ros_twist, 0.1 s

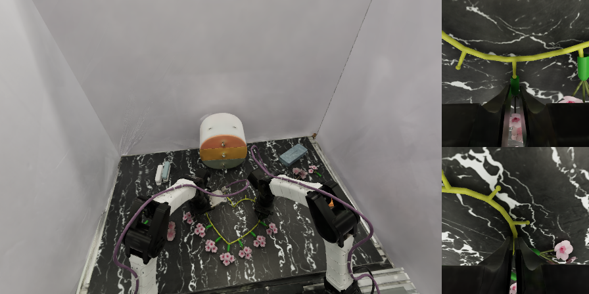R 318 -129 14, 12 -6 -99, -48 -88 -1, 4. L 345 148 26, 5 -15 -99, -98 -21 -1, 9. Camera -93 58 892, 69 -4 -72, -8 -100 -3

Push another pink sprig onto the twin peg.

right_twist: {linear: {x: 0.000, y: 0.000, z: 0.000}, angular: {x: 0.00, y: 0.00, z: 0.00}}
right_gripper: {position: 0.000}
left_twist: {linear: {x: 0.006, y: 0.000, z: 0.000}, angular: {x: 0.01, y: -0.06, z: -0.01}}
left_gripper: {position: 0.000}
